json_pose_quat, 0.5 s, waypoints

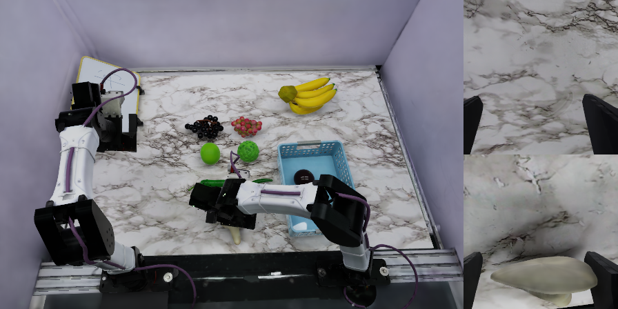R 157 35 29, 34 -7 -94, -18 -98 1, 89. L 333 355 173, 46 -2 -89, -3 -100 1, 89. Camera -145 47 964, 49 -2 -87, -3 -100 0
{"right": {"position": [0.157, 0.035, 0.029], "rotation": [0.020, 0.980, -0.087, 0.176], "gripper": 0.089}, "left": {"position": [0.333, 0.355, 0.173], "rotation": [0.007, 0.972, -0.013, 0.234], "gripper": 0.089}}

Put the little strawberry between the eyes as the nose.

{"right": {"position": [0.164, 0.008, 0.130], "rotation": [0.037, 0.970, -0.155, 0.182]}}
